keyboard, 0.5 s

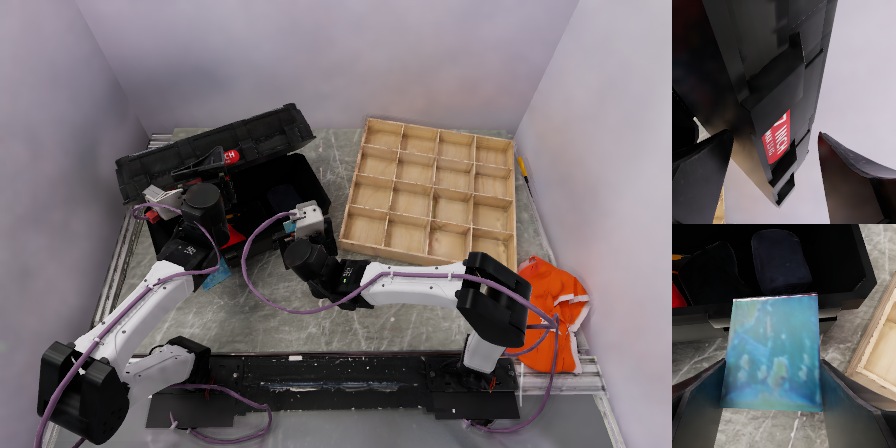R -65 806 448, -31 34 89, 94 -3 34, 65. L -236 665 546, -30 12 95, -3 -99 12, 65. Camera 956, 1 86 52, 100 -1 0

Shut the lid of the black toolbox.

R> x21 L> d11 f17 s21 i2 j1
